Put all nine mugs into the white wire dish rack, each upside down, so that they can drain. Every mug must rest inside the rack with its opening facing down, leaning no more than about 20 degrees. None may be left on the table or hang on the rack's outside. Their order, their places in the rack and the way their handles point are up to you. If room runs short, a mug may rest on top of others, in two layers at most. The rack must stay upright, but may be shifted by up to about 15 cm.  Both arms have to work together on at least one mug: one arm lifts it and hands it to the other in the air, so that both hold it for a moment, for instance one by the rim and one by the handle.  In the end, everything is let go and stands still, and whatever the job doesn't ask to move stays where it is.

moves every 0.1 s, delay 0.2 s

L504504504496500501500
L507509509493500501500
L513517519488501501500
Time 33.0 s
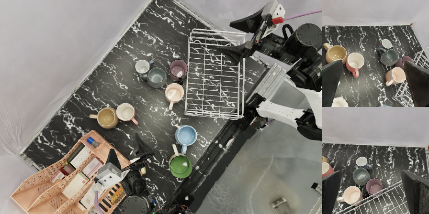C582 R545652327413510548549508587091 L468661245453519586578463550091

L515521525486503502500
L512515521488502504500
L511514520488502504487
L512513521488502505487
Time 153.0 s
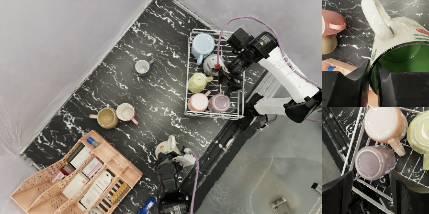C582 R558714298445568451473541587055 L499720232499575567573546450006

R470474494476518486500 L498436543538520517495
R469474494476517486500 L499432542540520517495
R479482495482513489500 L500436535535516514495
R478482497483513490500 L501432534536516514495
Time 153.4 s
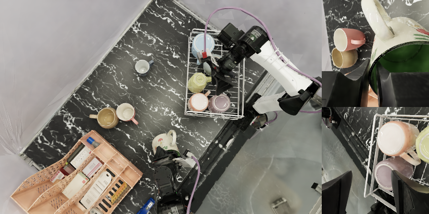C582 R549707297445563446492561579060 L497716238504563578561561448006

R476481498483513490500 L502429533537517515495
R479483500487510493500 L502433529534515514495
R475482500485510492500 L502430529536516515495
R473481500484511491500 L503427528537517516495
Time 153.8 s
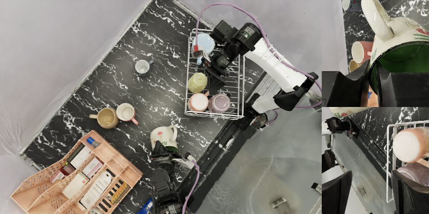C582 R541700294444558441510575565060 L496712244510549587549573453006

R477484501488509493500 L503431525534515514495
R475483500486510493500 L503430525536515516495
R474481500484511492500 L505428524537517518495
R467476501481513490500 L505426524540518520495
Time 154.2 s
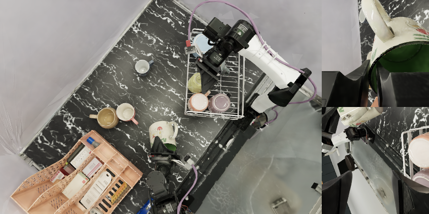C582 R535695293443554438522583552060 L496707248516536592541582461006

R473482502486509493500 L504429519535515518495
R473482501485510492500 L505425516537515519495
R473480501484510491500 L506423513538516520495
R467477500482511489500 L505424513539516521495
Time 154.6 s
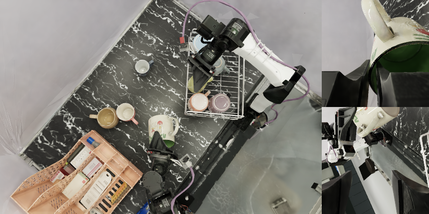C582 R528689292441549436534587535060 L495704253523523594532590470006

R465478500482511489500 L504428511537514521495
R472485501485509491500 L505432507533511520495
R477490498488507492500 L506435503530509519495
R479492497491506494500 L506438501528508518495
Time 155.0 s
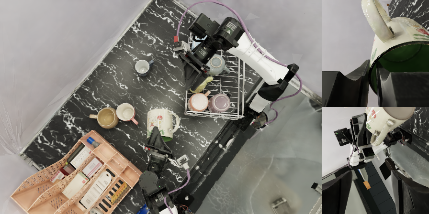C582 R520683291440544433546587516060 L495698258531509595524595482006

R480494496493505495500 L504443500526506517495
R481495496495504496500 L503447499523505515495
R484498497498503498500 L502450498521503514495
R488501498 L502452497520503513495
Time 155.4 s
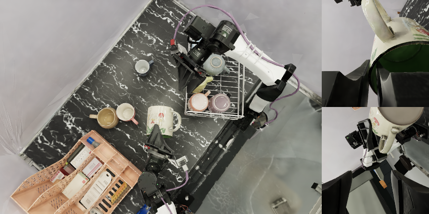C582 R516681289440542431553584505060 L495694259536502593519598490006

R490503497 L502453497519502513495
R492505497 L501455497519501513495
R494504496503501501500 L501456497518501512495
R496500497504501503500 L501457497517501512495
